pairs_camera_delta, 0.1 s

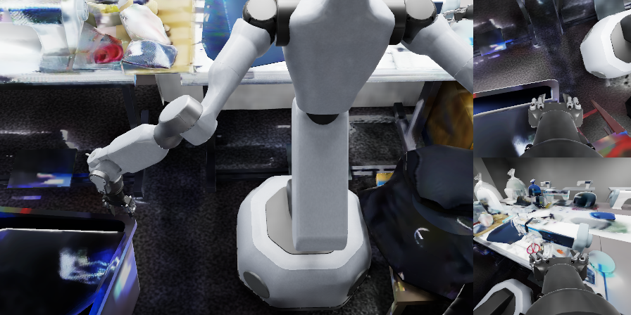R 699 -484 1829, -36 -19 92, 90 -33 29, 90. L -379 194 1800, 1 59 81, 97 18 -15, 60. Camera 1385, 0 -62 -79

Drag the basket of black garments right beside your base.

L: position x=-4 y=+23 z=+25 rotation rx=-0.1 ry=-0.1 rz=-0.3 grip=-1
